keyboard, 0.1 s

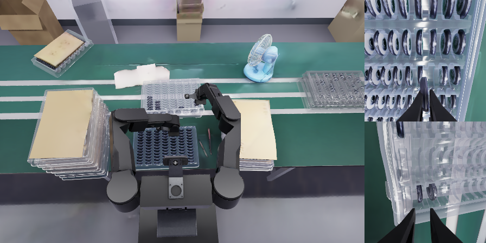R 119 1234 787, -15 96 22, -5 -23 97, 18. L -45 1274 564, -9 100 0, -6 0 100, 8. Camera 1360, 1 89 46, 100 -1 0

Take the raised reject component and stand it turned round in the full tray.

R> a1 L> f1 x6
